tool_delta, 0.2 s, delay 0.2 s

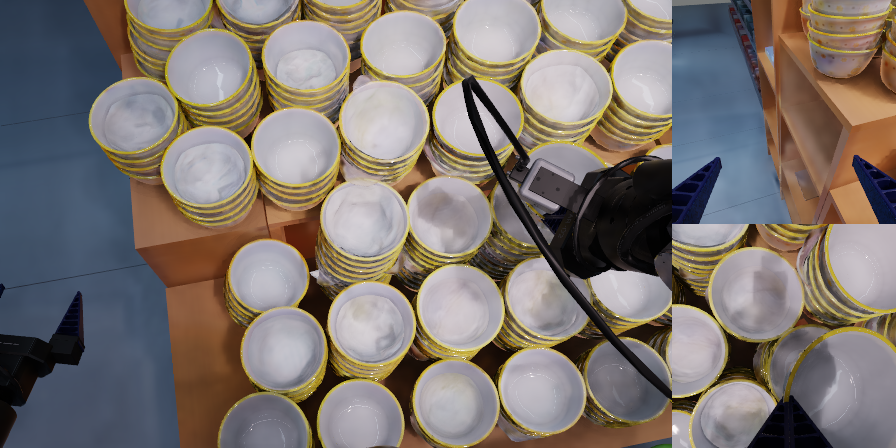R 254 686 297, -26 86 43, 47 -28 84, 3. L -389 787 233, 11 30 95, 99 -2 -10, 103. Camera 1023, 0 92 39, 100 0 0

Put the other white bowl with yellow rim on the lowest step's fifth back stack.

R423561514498498501497
